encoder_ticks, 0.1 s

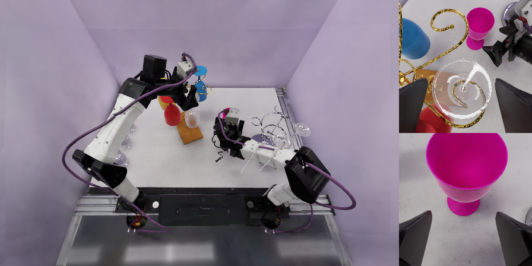R joints 42 88 49 2 49 28, 357 -134 135, 90 -19 -39, -20 -98 3, 81. L joints -26 97 112 -49 29 16, 364 47 355, 44 -76 -49, -86 -52 3, 85. Camera -110 11 858, 51 0 -86, 0 -100 0
2527,3053,2600,2076,2605,2363,81,1754,3147,3320,1487,2381,2231,85

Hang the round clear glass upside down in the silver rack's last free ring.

2508,3068,2590,2113,2591,2347,91,1753,3146,3321,1485,2380,2231,58
